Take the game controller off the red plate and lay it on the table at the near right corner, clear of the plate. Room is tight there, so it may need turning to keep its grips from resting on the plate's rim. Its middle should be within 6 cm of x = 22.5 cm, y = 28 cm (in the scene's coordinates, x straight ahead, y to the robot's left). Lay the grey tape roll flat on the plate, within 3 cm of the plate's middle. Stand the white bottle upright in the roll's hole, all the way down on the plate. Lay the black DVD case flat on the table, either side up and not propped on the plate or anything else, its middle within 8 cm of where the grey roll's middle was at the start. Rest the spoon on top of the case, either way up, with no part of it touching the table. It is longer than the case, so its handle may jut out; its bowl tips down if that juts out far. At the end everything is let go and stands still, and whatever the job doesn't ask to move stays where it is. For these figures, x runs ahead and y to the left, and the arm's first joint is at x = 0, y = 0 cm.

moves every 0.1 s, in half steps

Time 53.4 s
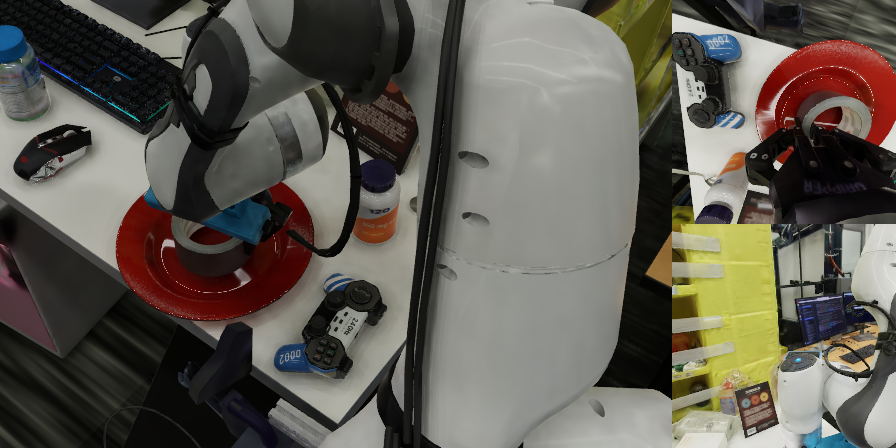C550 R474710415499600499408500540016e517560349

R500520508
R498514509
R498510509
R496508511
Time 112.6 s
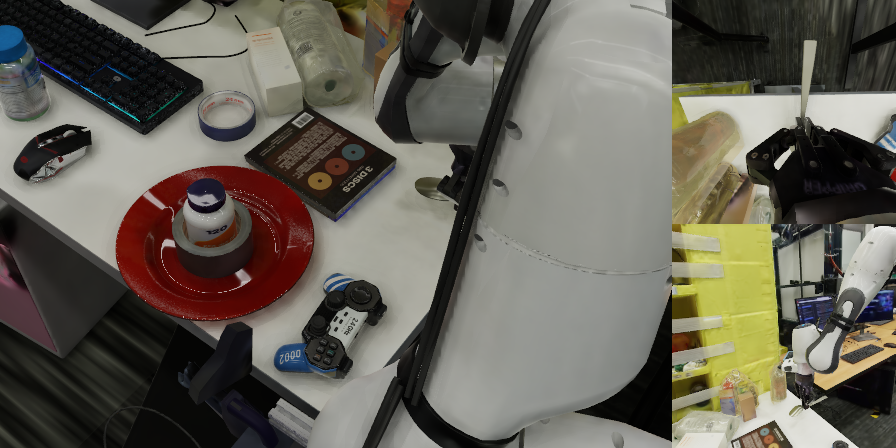C550 R547709431501600501438502422012e539560350

R494478489
R494478491
R497482495
R499488496
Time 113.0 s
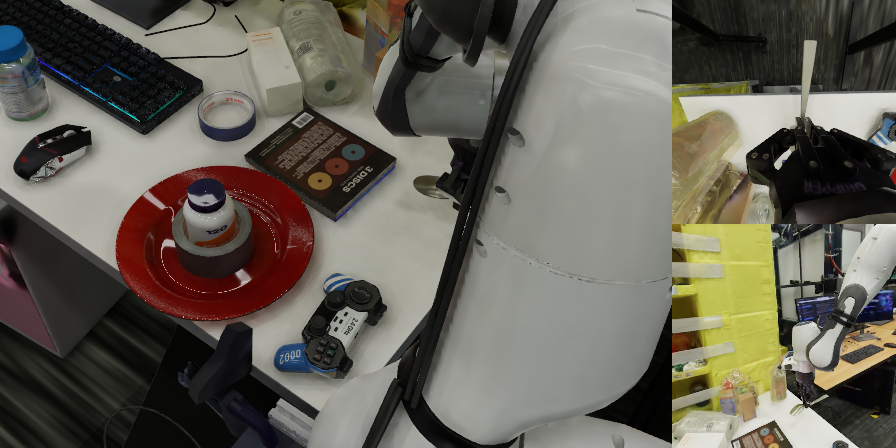C550 R547706430501600500438501422012e539559349

R500496498
hold
R500506502
R500506502
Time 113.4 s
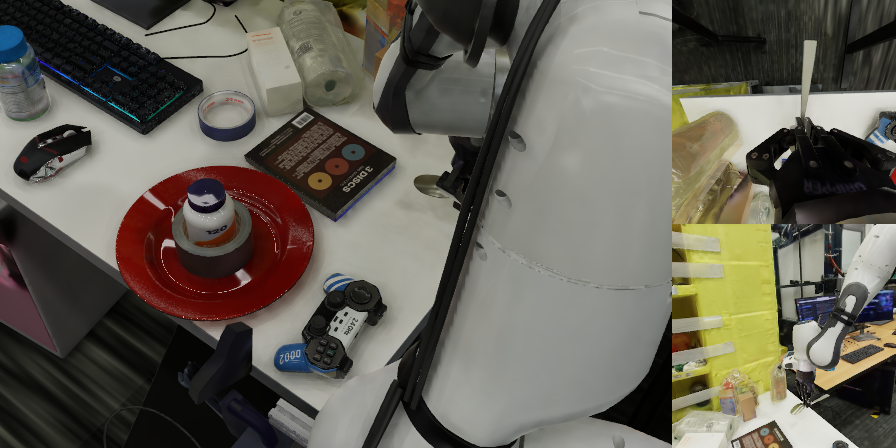C550 R546705430500600500437500422012e539558348

R501504504
R501504504
R501504504
R501504504
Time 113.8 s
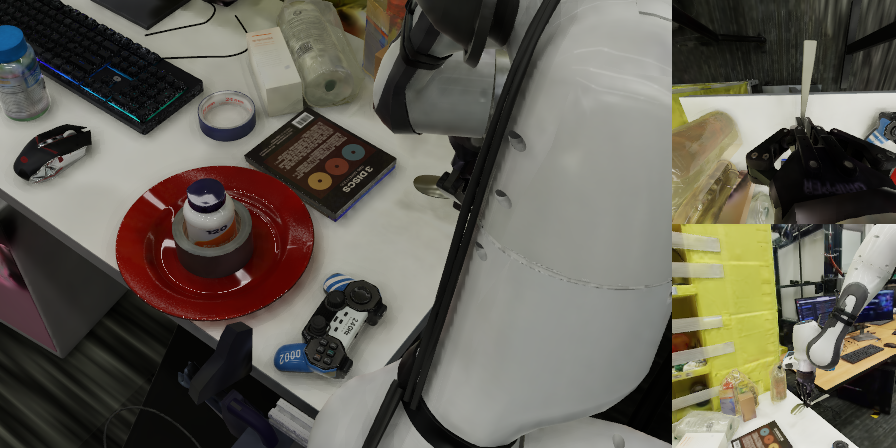C550 R546705430500600500438500422012e539558348

R501504504
R501504504
R497486507
R493468507
R469460520500512500490
R445454531498524500490
R443460532498526498490
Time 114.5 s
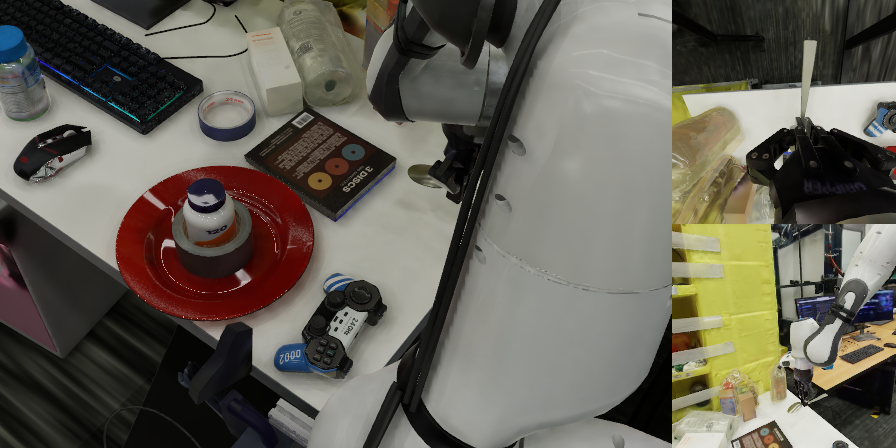C550 R543702432499600500434500425012e538558347

R430474537498530498490
R422486540500534498490
R419496543500536498490
R416504548498538498490
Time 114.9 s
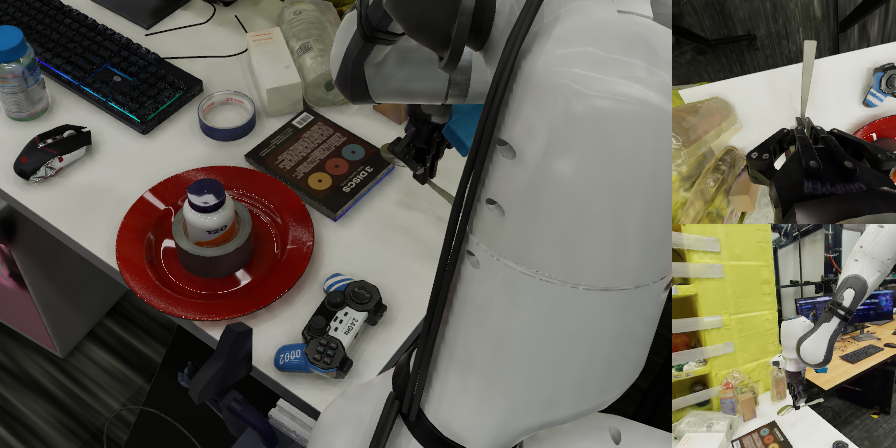C550 R531699437499600501424500436012e534558348

R414510550498540498490
R421512553498540498490
R421514555498540498490
R421514555497540496490
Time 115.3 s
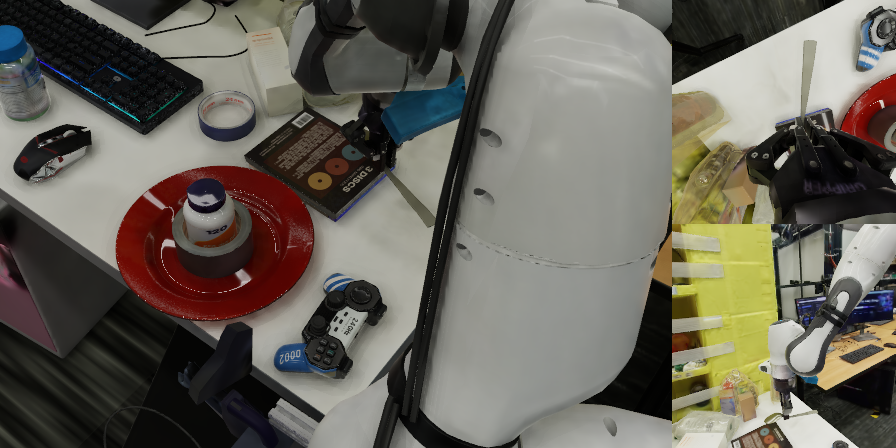C550 R518700444499600501413499450012e530561352

R423514554497540496490
R422516557497540496490
R425518554497540496490
R435518550497538496490
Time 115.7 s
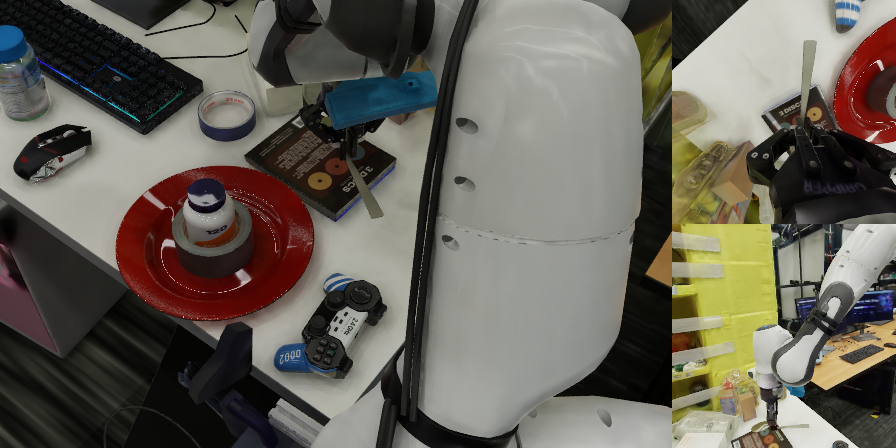C550 R506702450498600501406499467012e525566357

R455516540497528496490
R472524532497520496490
R485530526497514496490
R490534520499512494490
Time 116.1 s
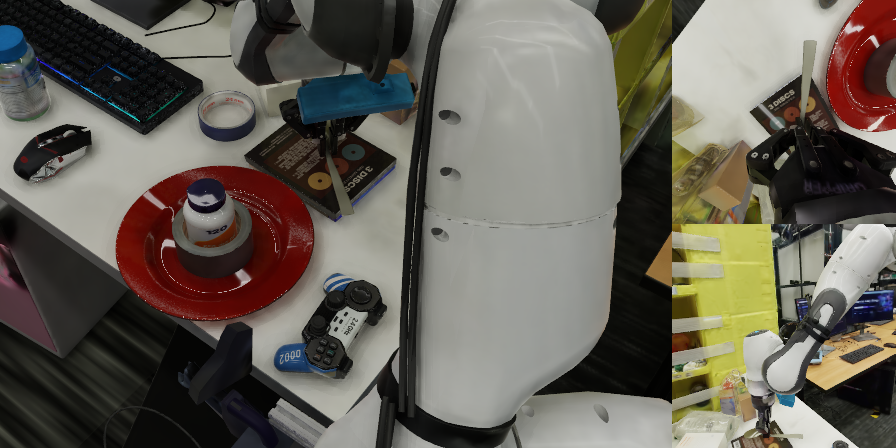C550 R501705453498600500403498475012e522569361

R489534516499510494490
R489530516499508494490
R489524516501508496490
R493522518501506496490
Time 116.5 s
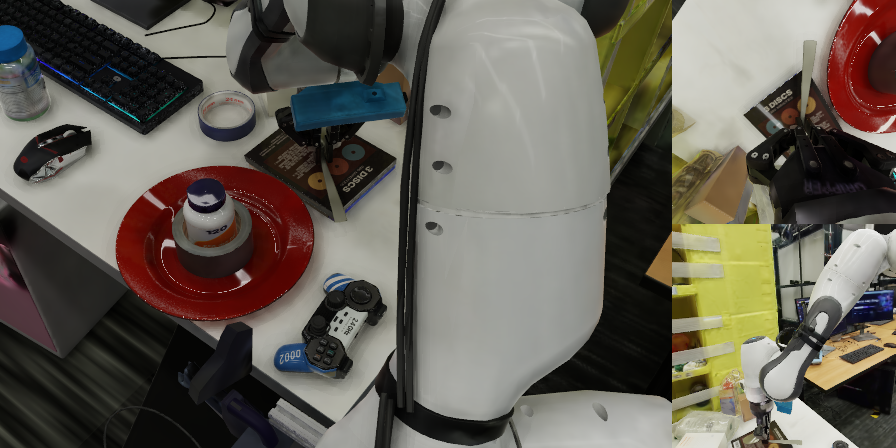C550 R499709454498600499403498477012e521572363

R497522515501506496490
R499522515503506495490
R499518515503504495490
R499512515503504495490
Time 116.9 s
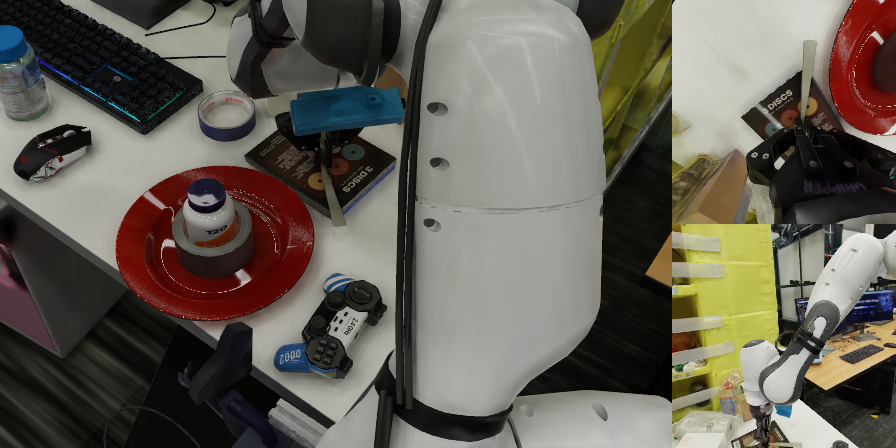C550 R499711454498600498402498478012e521574364

R499508515503504495490
R499504515503504495490
R499504515503504495490
R498504513503504495490
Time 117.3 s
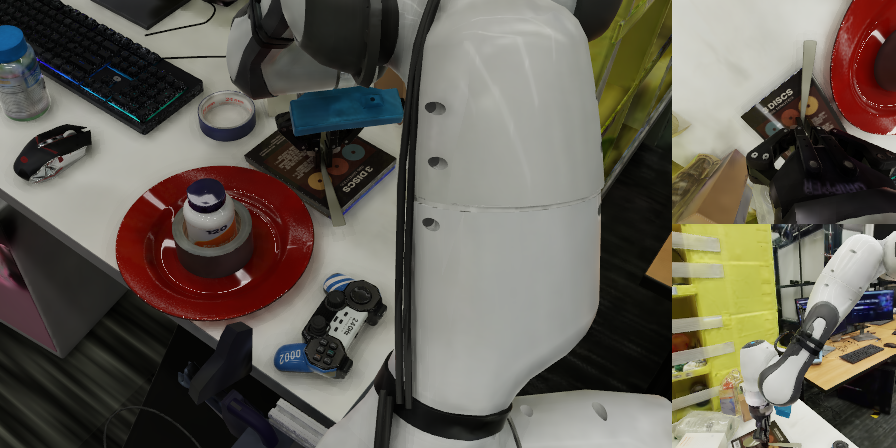C550 R499712454499600498402498479012e521574365

R498504511503504495490
R499504506
R501502504
R505500503
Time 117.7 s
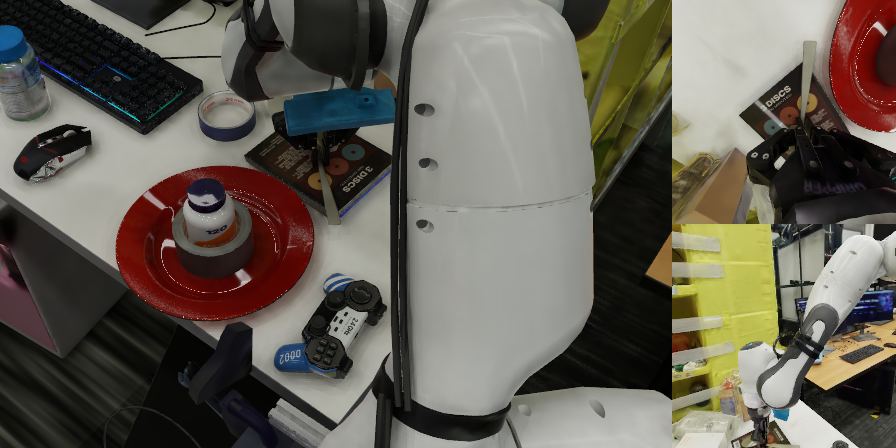C550 R498712455500600500402500480012e519575365

R506500501
R506500501
hold
hold
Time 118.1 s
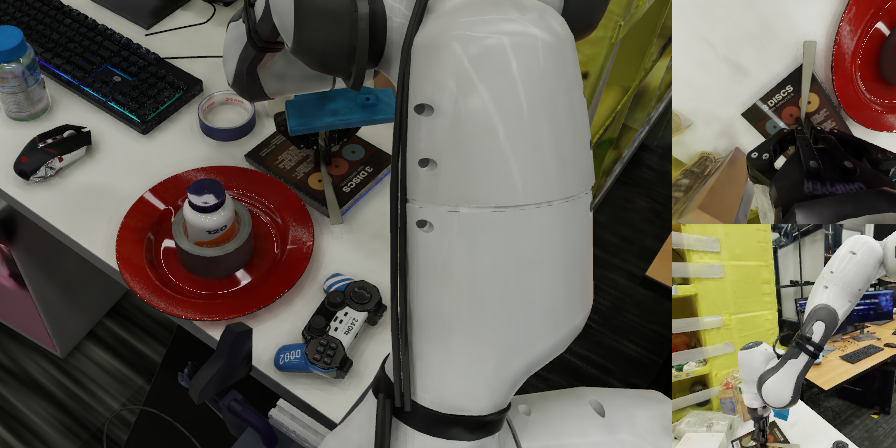C550 R499712456501600500402501480012e519575365

hold
R500500498500498502529
R500500498500500502529
R500500498500500502528
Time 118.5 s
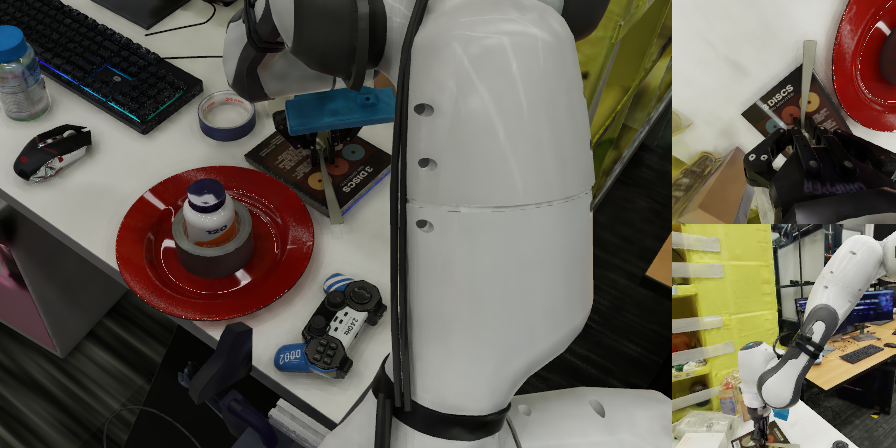C550 R499712456501600500402501480026e519575365

R499500496500500500519
R499488496500498500510
R499476496
R499444496
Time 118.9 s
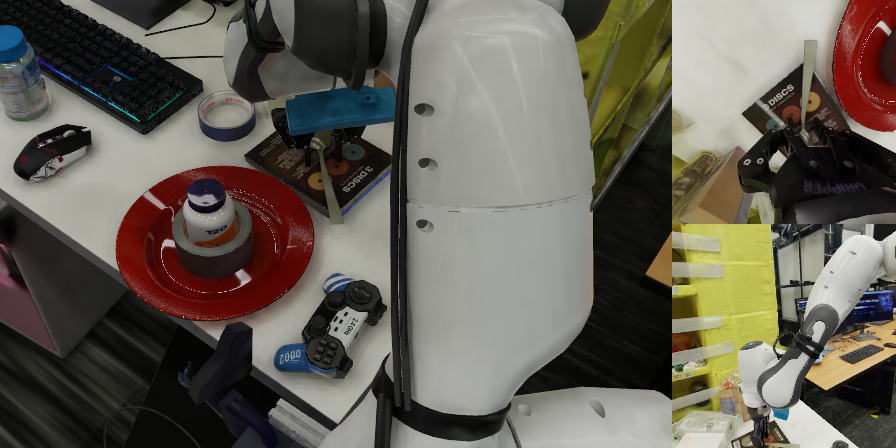C550 R499711456501600500402501480041e519574365

R499410496
R498384492
R499370486
R500390482
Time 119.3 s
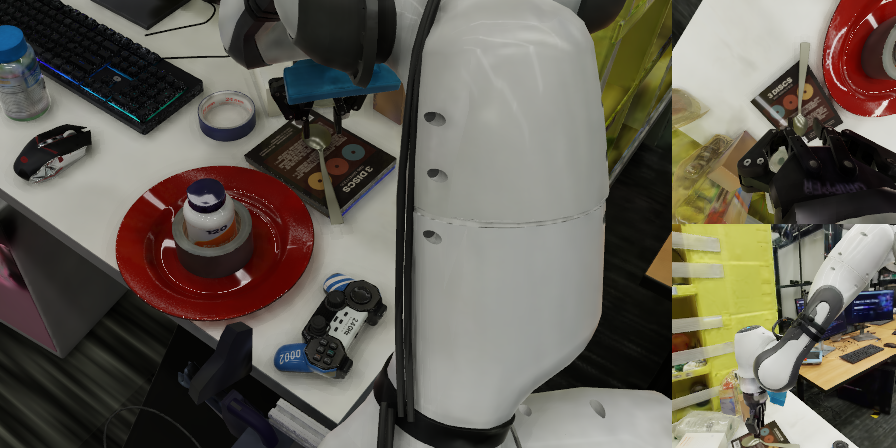C550 R499698459501600502402501480041e520569360

R502414477
R501450475494500501500
R501476475494500501500
R499492476494500501500
